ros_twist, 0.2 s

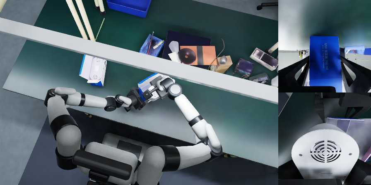R 435 -109 153, 3 3 -100, 65 76 4, 68. L 411 -29 63, 64 -51 -57, 63 78 0, 80. Camera 41 -98 1319, 29 8 -95, 28 -96 1

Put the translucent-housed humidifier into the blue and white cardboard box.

right_twist: {linear: {x: 0.055, y: 0.105, z: -0.003}, angular: {x: 0.10, y: -0.11, z: -0.01}}
right_gripper: {position: 0.027}
left_twist: {linear: {x: 0.000, y: 0.000, z: 0.000}, angular: {x: 0.00, y: 0.00, z: 0.00}}
left_gripper: {position: 0.077}
